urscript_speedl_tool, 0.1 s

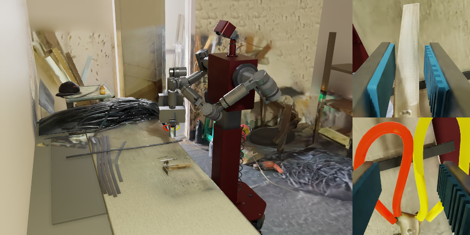R -32 703 1871, -1 100 0, 100 1 9, 39. L -23 736 1738, -1 100 9, -100 0 -9, 20. Camera 842, 0 34 94, 100 0 0

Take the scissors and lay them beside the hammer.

speedl(in_tool([-0.005, -0.003, -0.004, 0.02, -0.03, 0.03]), a=5) # right
rq_move(126) # right
speedl(in_tool([0.000, 0.000, 0.000, 0.00, 0.00, 0.00]), a=5) # left
rq_move(255) # left
